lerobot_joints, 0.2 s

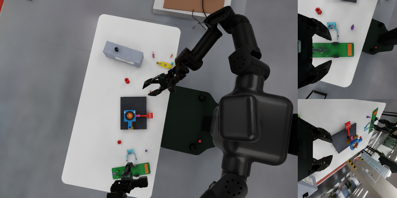R joints -31 -69 74 -128 -18 20 -16, 416 -103 92, 70 54 -47, 71 -43 56, 56. L joints -71 59 -87 -59 -31 -67 -55, 382 414 26, -16 -7 -98, -36 93 -1, 84. Camera 368 57 1193, 2 -11 -99, -98 -22 1
{"right_j1.pos": -31.2, "right_j2.pos": -68.7, "right_j3.pos": 74.1, "right_j4.pos": -127.7, "right_j5.pos": -17.9, "right_j6.pos": 20.0, "right_j7.pos": -16.4, "right_grip.pos": 59, "left_j1.pos": -70.5, "left_j2.pos": 59.1, "left_j3.pos": -86.7, "left_j4.pos": -58.9, "left_j5.pos": -30.6, "left_j6.pos": -66.7, "left_j7.pos": -55.1, "left_grip.pos": 89}

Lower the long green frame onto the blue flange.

{"right_j1.pos": -31.2, "right_j2.pos": -68.7, "right_j3.pos": 74.1, "right_j4.pos": -127.7, "right_j5.pos": -17.9, "right_j6.pos": 20.0, "right_j7.pos": -16.4, "right_grip.pos": 59, "left_j1.pos": -69.8, "left_j2.pos": 58.6, "left_j3.pos": -86.7, "left_j4.pos": -58.6, "left_j5.pos": -31.5, "left_j6.pos": -66.3, "left_j7.pos": -54.1, "left_grip.pos": 90}
